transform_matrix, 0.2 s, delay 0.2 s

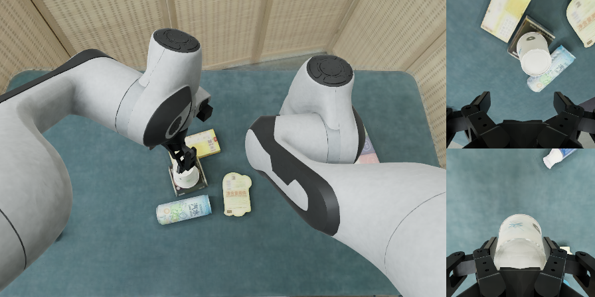R 507 -203 169, 0 0 -100, -100 -2 0, 60. L 463 84 203, -23 18 -96, -63 -77 1, 85. Camera 235 -37 870, 35 -2 -93, 0 -100 2
right matrix: 0.018 -1.000 0.004 0.507 -1.000 -0.018 0.000 -0.203 0.001 -0.004 -1.000 0.169; gripper: 0.060
left matrix: 0.737 -0.634 -0.233 0.463 -0.608 -0.773 0.182 0.084 -0.295 0.007 -0.955 0.203; gripper: 0.085

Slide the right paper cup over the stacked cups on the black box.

right matrix: 0.021 -1.000 0.002 0.493 -1.000 -0.021 -0.002 -0.131 0.002 -0.002 -1.000 0.191
left matrix: 0.738 -0.637 -0.224 0.449 -0.608 -0.771 0.187 0.158 -0.292 -0.002 -0.956 0.213
